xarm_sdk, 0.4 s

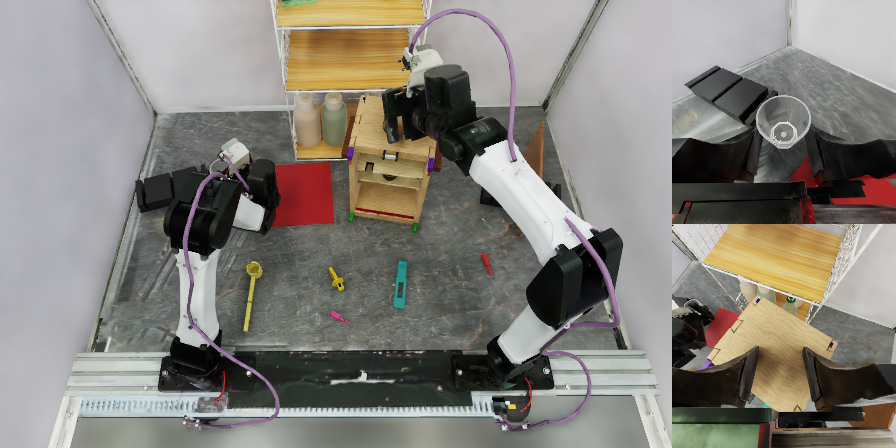R 440 -103 289, 82 34 -45, 38 -92 0, 70. L 484 320 42, 67 73 -12, 74 -67 -1, 58. Camera -189 12 955, 50 2 -87, 0 -100 -3
right.set_servo_cartesian([439.8, -102.6, 288.6, 179.6, -63.2, 22.9])
right.set_gripper_position(707)
left.set_servo_cartesian([484.1, 320.5, 42.3, -175.3, -83.3, 42.9])
left.set_gripper_position(594)

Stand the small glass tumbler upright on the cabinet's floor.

right.set_servo_cartesian([437.3, -102.7, 277.1, 180.2, -61.0, 22.9])
right.set_gripper_position(717)
left.set_servo_cartesian([477.1, 312.8, 53.0, -174.2, -83.5, 41.6])
left.set_gripper_position(186)
